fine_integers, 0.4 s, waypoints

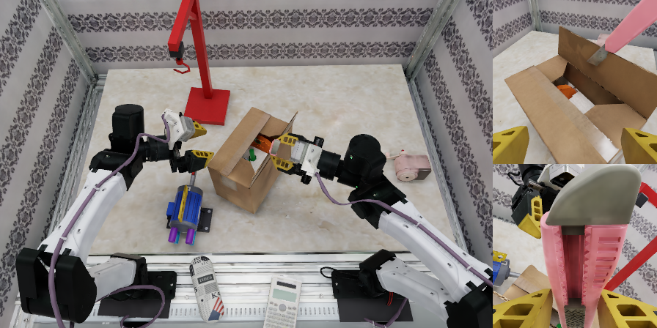R 232 -54 309, 40 92 -5, 79 -31 53, 29. L 278 112 262, 30 -90 -31, -95 -31 0, 61. Camera -169 3 956, 49 2 -87, 0 -100 -2
23234,-5440,30869,-13164,-15388,-18364,2926,27797,11222,26183,17022,-12284,12395,6108

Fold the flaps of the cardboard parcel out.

23323,-5536,31176,-13158,-15465,-18544,0,27806,11221,26196,17016,-12289,12407,6140
